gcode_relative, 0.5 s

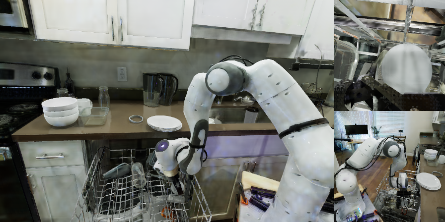R 444 -137 -289, -16 -35 -92, -70 70 -15, 85. Camera 224 544 419, 40 -85 -34, -89 -44 6

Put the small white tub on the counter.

G91 G1 X0.5 Y0.1 Z0.7
